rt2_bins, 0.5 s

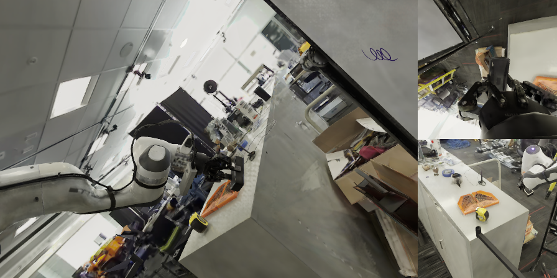R 604 105 118, 39 -17 -90, -24 93 -28, 49. Camera 228 -517 317, 55 83 -7, 52 -41 -75

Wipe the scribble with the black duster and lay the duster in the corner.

0 133 45 147 118 42 73 228
